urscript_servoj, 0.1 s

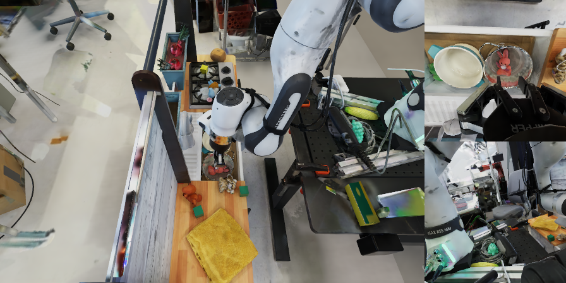R joints 3 61 1 -105 -5 172 4, 594 50 18, 9 1 -100, -9 100 0, 44. Camera 589 478 815, 3 -54 -84, -100 -5 0
servoj([0.0542, 1.0687, 0.0107, -1.8409, -0.0950, 2.9966, 0.0677])
rq_move(131)

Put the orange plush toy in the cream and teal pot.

servoj([0.1334, 0.9010, -0.0044, -1.9608, -0.0176, 3.0028, 0.2749])
rq_move(97)
